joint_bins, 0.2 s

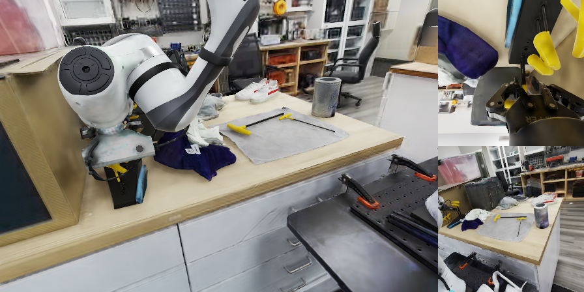R joints 58 45 -1 -87 -76 138 115, 527 602 118, 78 1 -62, 0 100 2, 43. Camera -104 561 374, 82 -33 -47, -40 -91 -6

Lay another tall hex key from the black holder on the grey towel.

128 129 128 129 128 128 127 113
